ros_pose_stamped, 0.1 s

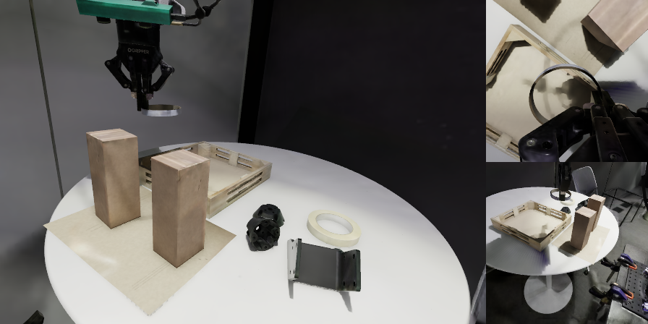R 522 64 217, 2 0 -100, -59 81 -1, 3. Camera 181 -375 313, 82 45 -36, 51 -85 12
pose: {position: {x: 0.5220, y: 0.0642, z: 0.2166}, orientation: {x: -0.308, y: 0.951, z: -0.005, w: 0.009}}
gripper: {position: 0.0032}

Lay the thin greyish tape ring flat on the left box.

pose: {position: {x: 0.4800, y: 0.0685, z: 0.2320}, orientation: {x: -0.266, y: 0.964, z: 0.003, w: 0.003}}
gripper: {position: 0.0002}
